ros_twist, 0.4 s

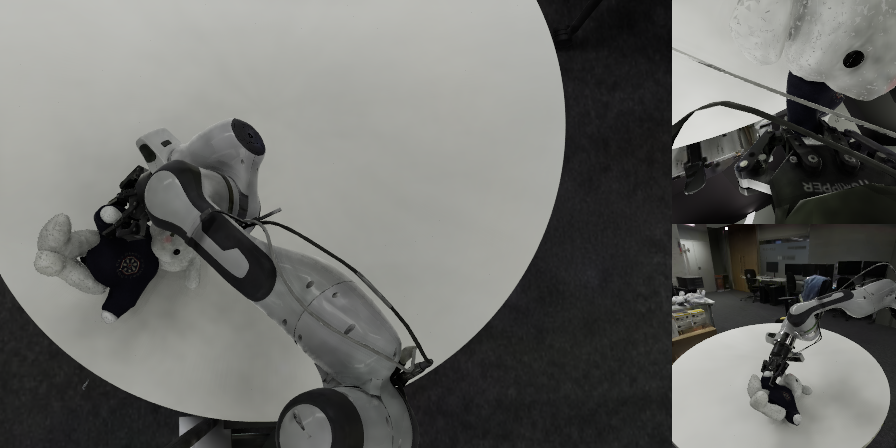R 596 229 114, -26 80 -54, -93 -6 36, 47. Camera 419 -162 1243, 13 0 -99, -4 -100 0

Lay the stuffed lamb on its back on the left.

twist: {linear: {x: 0.000, y: 0.000, z: 0.000}, angular: {x: 0.00, y: 0.00, z: 0.00}}
gripper: {position: 0.007}
